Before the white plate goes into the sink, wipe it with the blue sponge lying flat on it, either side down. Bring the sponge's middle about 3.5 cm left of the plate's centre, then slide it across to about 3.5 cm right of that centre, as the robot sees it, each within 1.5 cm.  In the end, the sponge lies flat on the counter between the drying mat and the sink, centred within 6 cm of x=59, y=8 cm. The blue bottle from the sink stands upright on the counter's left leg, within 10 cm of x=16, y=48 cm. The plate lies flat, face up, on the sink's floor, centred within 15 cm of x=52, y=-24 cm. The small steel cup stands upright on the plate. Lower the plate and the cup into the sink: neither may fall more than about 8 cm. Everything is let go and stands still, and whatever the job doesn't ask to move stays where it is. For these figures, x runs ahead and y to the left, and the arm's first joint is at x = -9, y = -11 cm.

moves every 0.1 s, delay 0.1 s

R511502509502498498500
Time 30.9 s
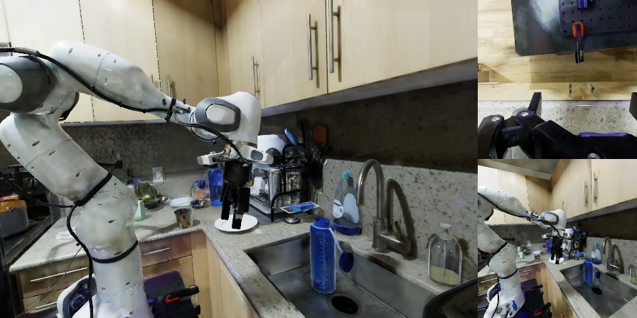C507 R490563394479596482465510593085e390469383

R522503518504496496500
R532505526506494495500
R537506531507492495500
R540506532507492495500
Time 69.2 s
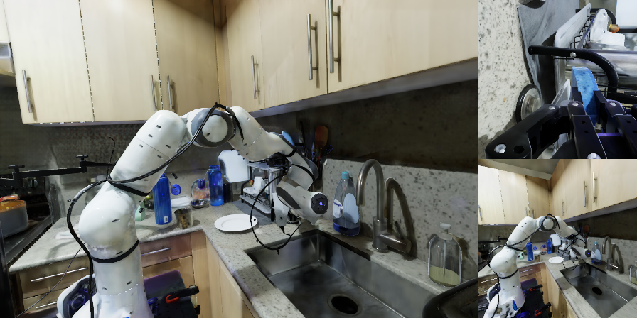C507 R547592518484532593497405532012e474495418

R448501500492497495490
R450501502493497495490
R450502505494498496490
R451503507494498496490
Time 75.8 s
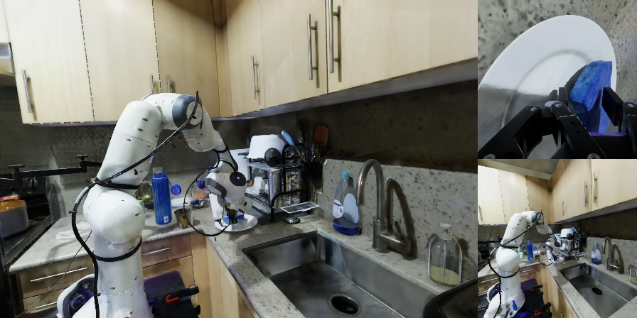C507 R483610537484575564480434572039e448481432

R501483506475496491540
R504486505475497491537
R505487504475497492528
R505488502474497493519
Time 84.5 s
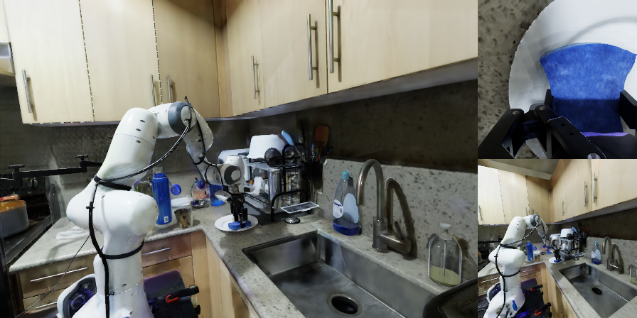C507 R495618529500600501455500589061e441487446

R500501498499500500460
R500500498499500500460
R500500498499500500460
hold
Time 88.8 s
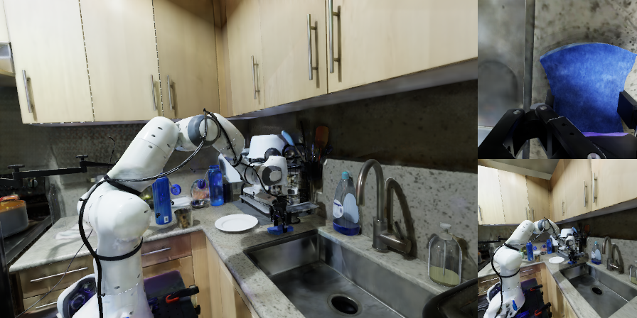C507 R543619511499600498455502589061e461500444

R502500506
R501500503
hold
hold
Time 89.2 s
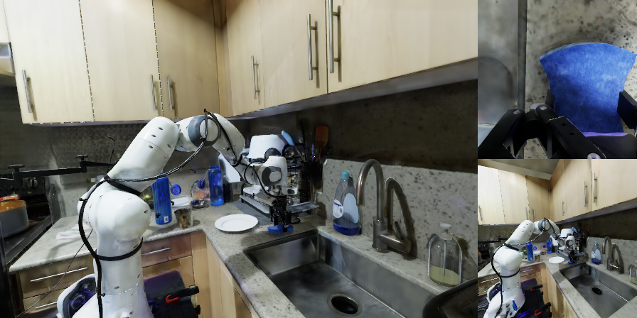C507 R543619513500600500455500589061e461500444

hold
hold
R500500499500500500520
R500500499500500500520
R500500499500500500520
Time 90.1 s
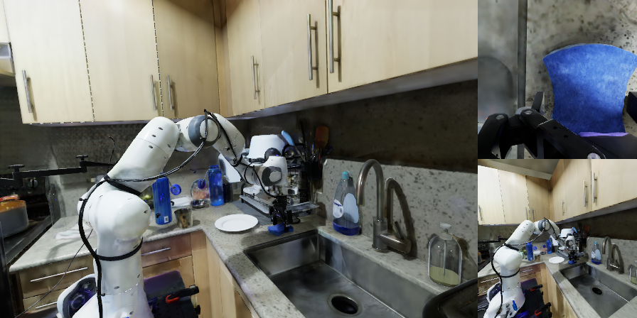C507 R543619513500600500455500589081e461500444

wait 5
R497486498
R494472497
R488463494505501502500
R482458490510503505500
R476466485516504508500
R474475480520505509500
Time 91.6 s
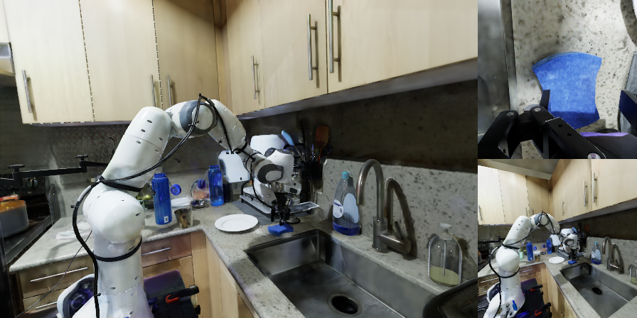C507 R538608511490595531464468587064e461488431

R472490482522506508471
R472490482522505508480
R473490482522505508489
R473490482522505508500
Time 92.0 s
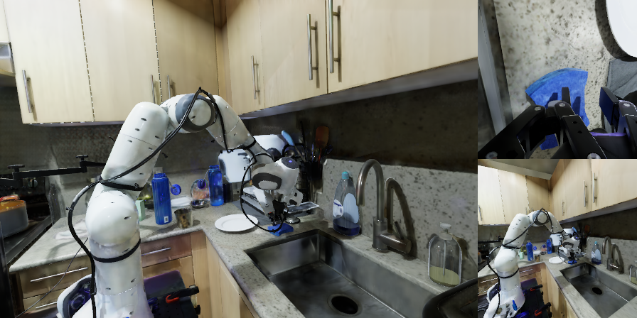C507 R533606508485583554473444578032e462484422

R472490483522505508500
R471489485522504509500
R470494486522504509500
R469500487521503509500
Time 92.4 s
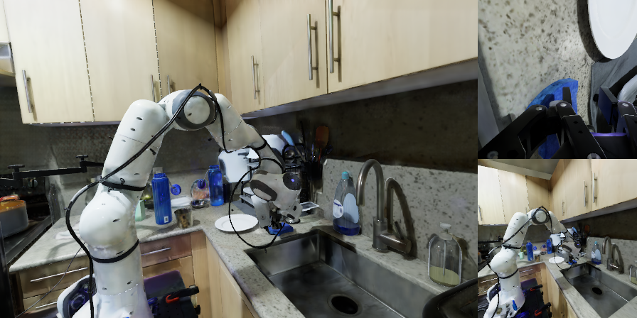C507 R529605505484566573483425564031e463483416

R472508489515502506500
R476514493510501504500
R481515498505499503500
R484511501503499503500
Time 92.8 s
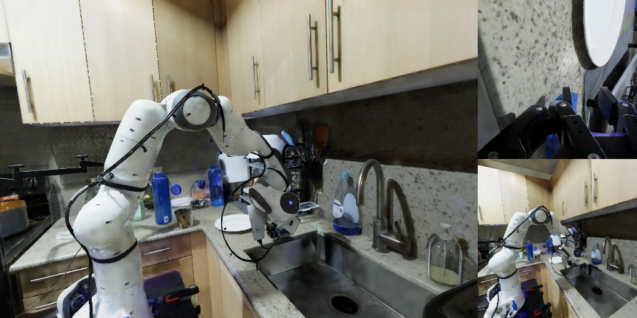C507 R524608502485554583489416552031e465483412

R487509502502498502500
R489507501
R490507500
R491508500
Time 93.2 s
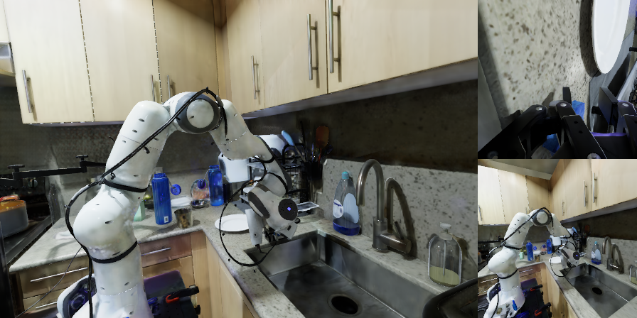C507 R522611502484553583489415551031e467485413

R491509500
R491510500
R492508500
R493505500
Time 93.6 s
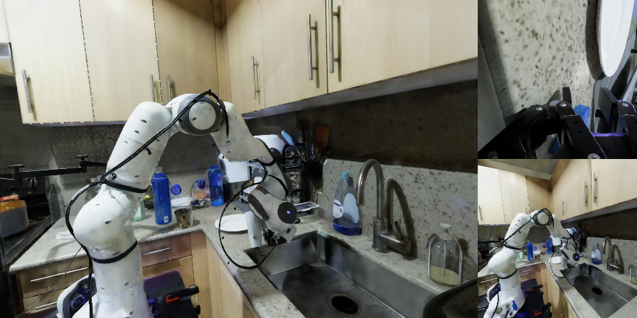C507 R521614502484552584489415551031e468486413

R494502500
R495500500
R495500500
R496499500
R496500500
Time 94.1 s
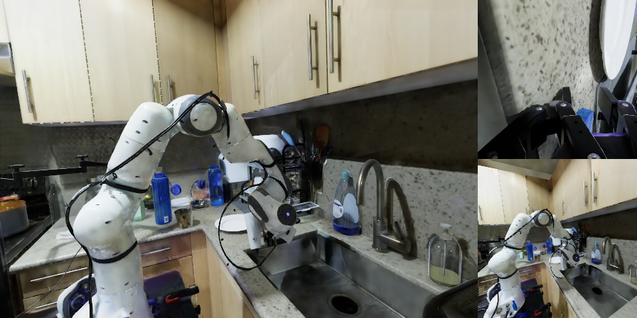C507 R520615502483552584489415551031e469487413

R497500499
R498500499
hold
hold
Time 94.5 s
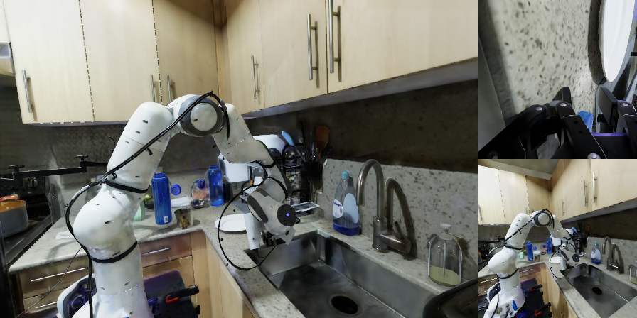C507 R519615502482552584489414550031e469487413

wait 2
R491499506500498500500
R481500514500496500500
R473501521500494500500
R468501525499493500500
R469502524499493500500
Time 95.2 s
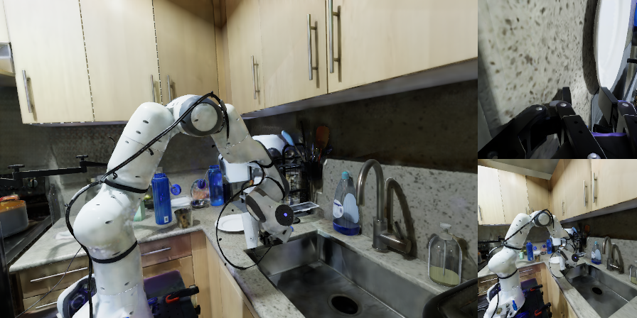C507 R514614506479550584488414549031e468487414

R472503522498493499500
R476504518498494499500
R479505515498495499500
R486506510498496498500
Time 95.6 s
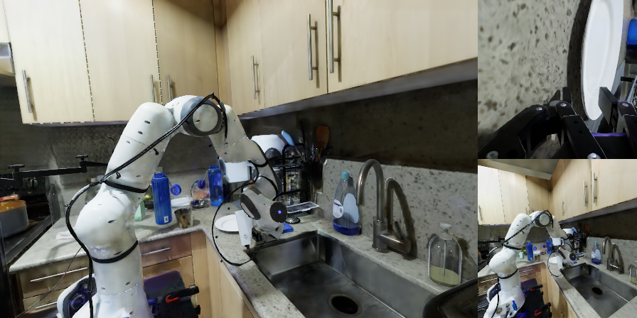C507 R506614512473549583486413547031e467487416

R488506508498496498500
R490507507497497498500
R491506506497497498500
R491506506497497498500
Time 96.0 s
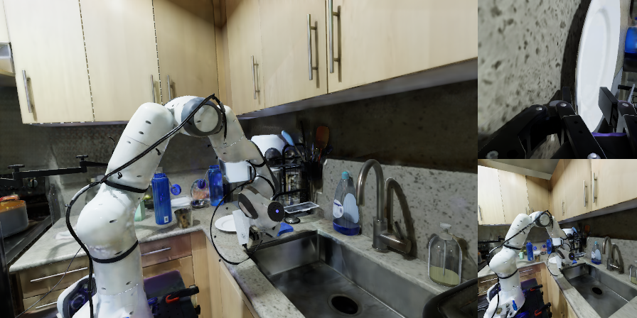C507 R502614515471549582484413546031e467487418

R491507506497497498500
R493507505497498498500
R492507505497498498500
R492507505497497498500
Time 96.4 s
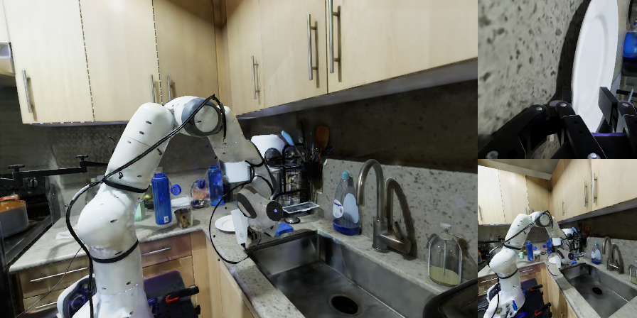C507 R500614516469549582484413546031e467487418

R493507504497498498500
R495507504497498498500
R497507503497498498500
R498506502497499498470
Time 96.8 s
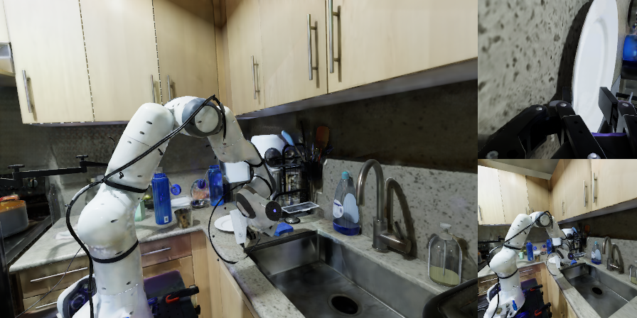C507 R499614517468548581484413546031e467487419

R498506502497499498470
R499506502497499498472
R499505502497499498481
R500502502498499498490
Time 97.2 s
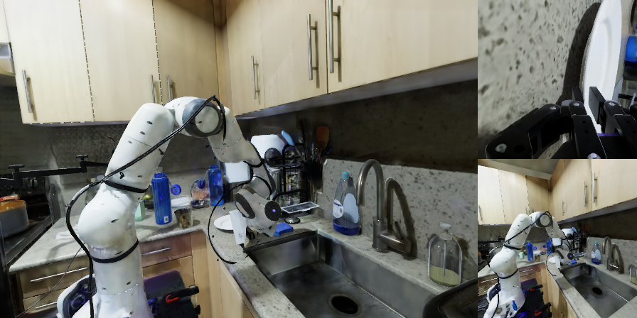C507 R498615517468550581483413547009e467487419

R501502500498499498493
R502503499498500499493
R502503498498500499493
R502503497
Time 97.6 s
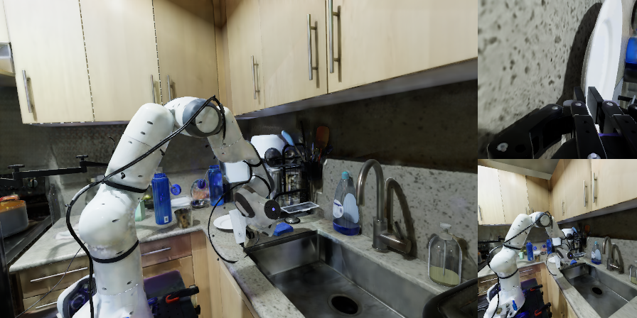C507 R498615518468550580482413547007e466487420

R501503497
R501503497
R501502497
R501502497
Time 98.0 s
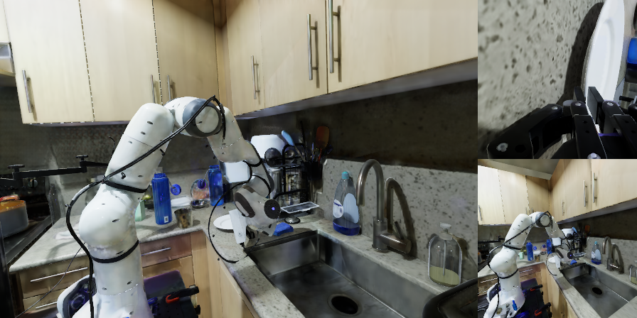C507 R498615518468551580481414547007e466487420

R500501498
hold
hold
hold
R500486498501500501493
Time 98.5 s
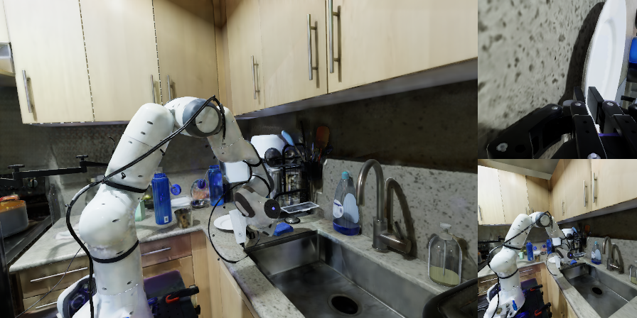C507 R498616518469552580481414548008e466487420

R501471496503500502493
R502457495504500502493
R501445495506500502493
R503440489507500503493
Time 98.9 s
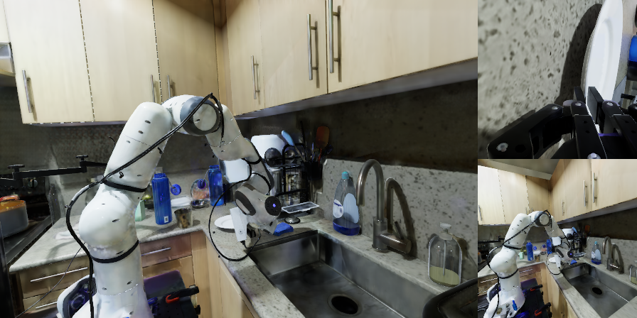C507 R500612517469553579481415549007e464485419

R505440483508500504494
R511451473507500504500
R515459468508500504500
R519466467508500504500
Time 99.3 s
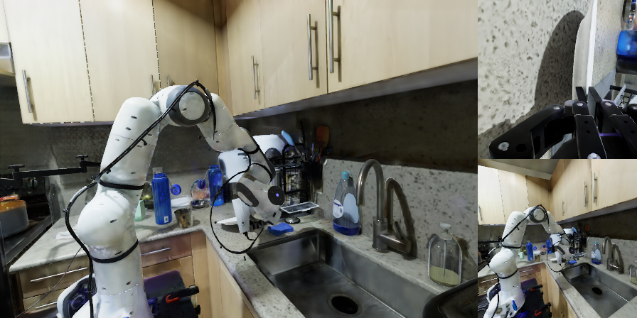C507 R504602511471552580481415549005e459480414

R520471467508500504496
R521474468507500504496
R520475470507500504496
R521475471507500503496
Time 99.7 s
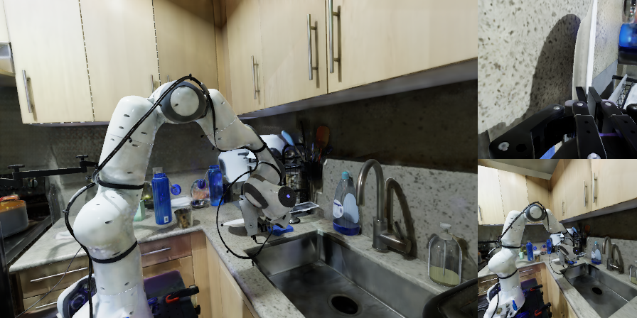C507 R512601499472552580483415550005e459478410

R523474472508499503496
R524473473508499503496
R526473473508499503496
R527474473508500503496
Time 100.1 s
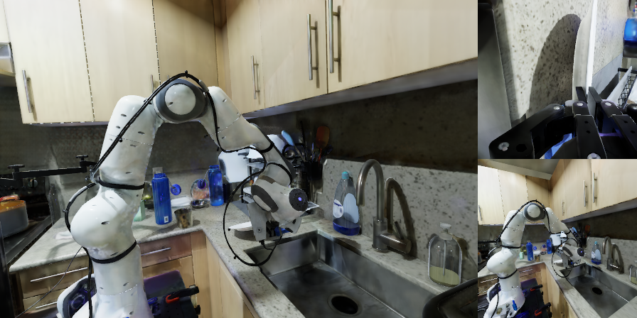C507 R519600487473553580483415551005e460478406

R527476474508500503496
R527477474508500503496
R527479474508499503496
R528480474509499503496
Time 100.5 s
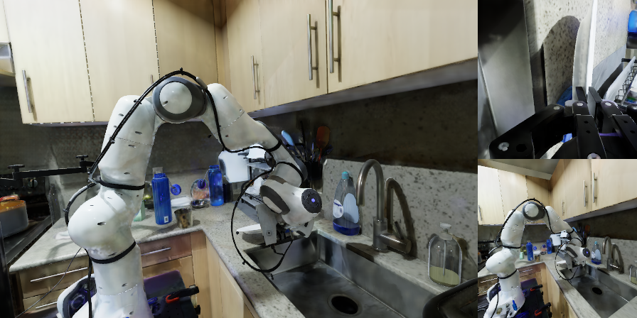C507 R527599475476554580484416552005e461479403

R529480474509499503496
R530481474509499504496
R530481473508499503496
R530481473508499503496
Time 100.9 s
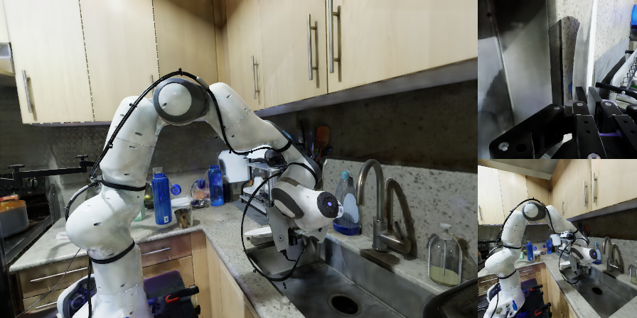C507 R536599464477554581485416552005e464481400

R530481473508499503496
R529481473508499503496
R530482472508499503496
R530486473508499503496
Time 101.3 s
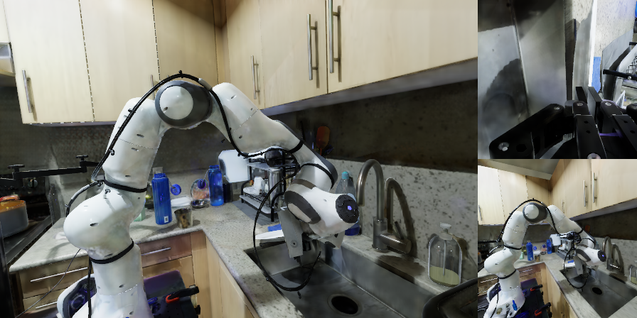C507 R544599453478555581486416553005e468483396

R530490473508499502496
R528498476507499502496
R526505479506498502496
R521514486504498501496
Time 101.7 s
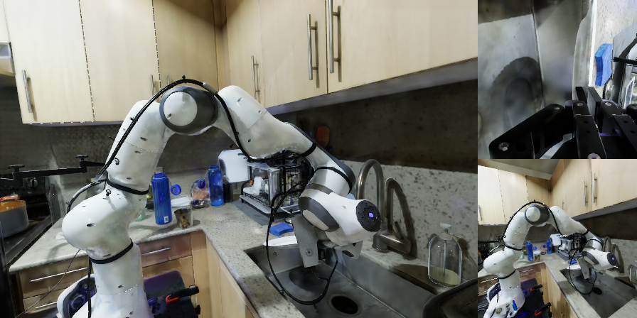C507 R552602442481556580487417555005e473488393

R518520491504497501496
R514526498503497500496
R513530502502498499496
R511533505501498498496
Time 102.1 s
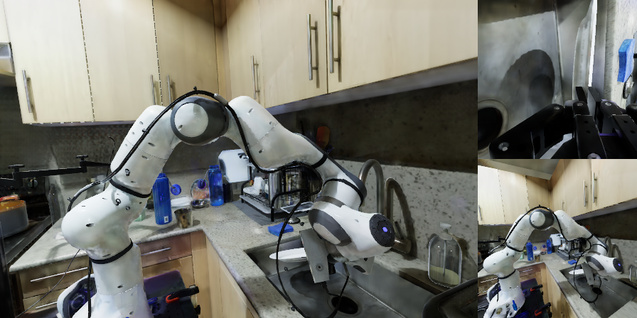C507 R556612436480559578488420558005e479494392

R510534507501497498496
R509534509501496497496
R509534510501496497496
R509532509502497497496
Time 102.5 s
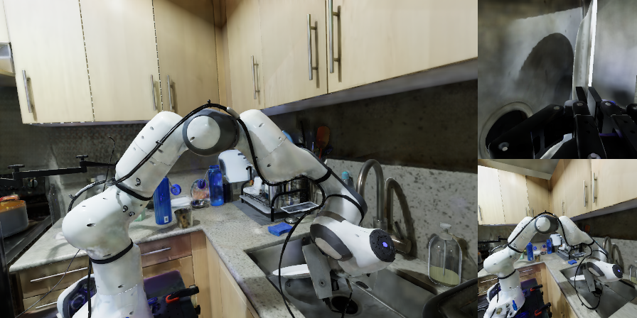C507 R558626435481564574488424563005e484501393

R508530507503497498496
R507526505505497498496
R507522504507497499496
R507512504507498499496
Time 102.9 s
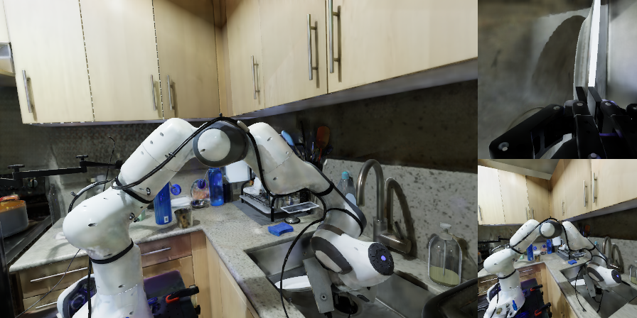C507 R559637435481567571486426566005e487507394

R507512503507498499496
R506512502508498499495
R505514501508498499495
R504512502508498499495
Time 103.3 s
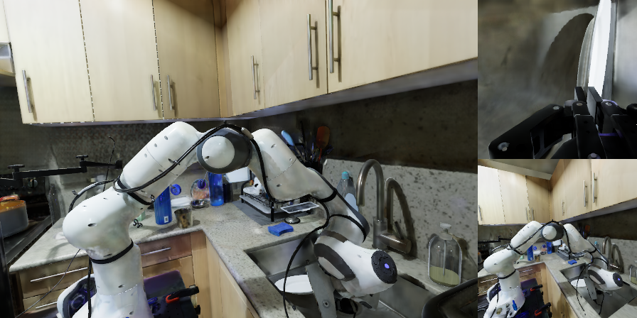C507 R560641434480567572486426565005e489511394

R503512503508499499495
R503510504508499499495
R503510504508499499494
R503510505508499499494
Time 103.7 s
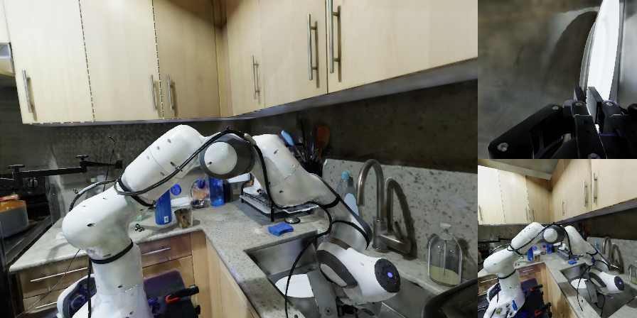C507 R560644433480566572486425565007e491514393

R503510505508499499494
R503509506508499499494
R502506507508499500493
R502503507508499500493
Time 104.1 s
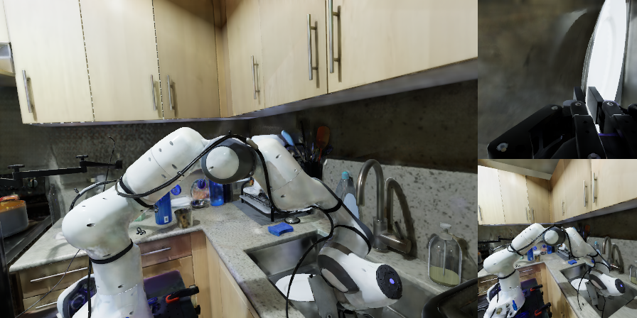C507 R561647432480566572486425565007e492516393

R502501508508499499493
R502500508507499499493
R501499508507499499493
R501499508507499499493
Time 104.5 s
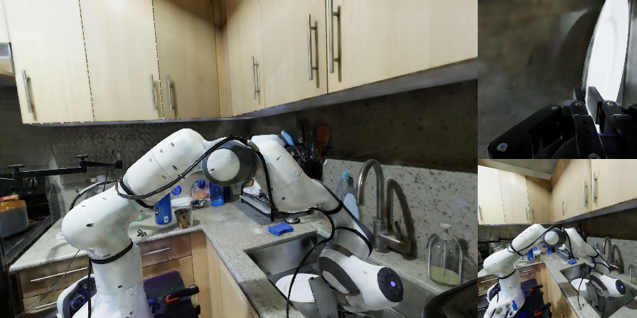C507 R561648432480566573486425564008e492517392

R501499507507499500493
R501497505506500500493
R502496503504500500493
R502494502
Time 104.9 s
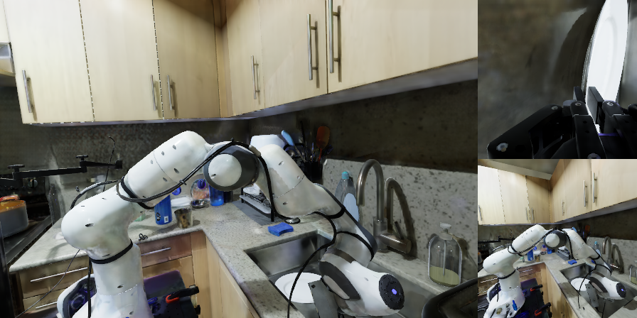C507 R561649433480563575485422561008e493519392

R502493502
R502494502
R500495501
R499497500
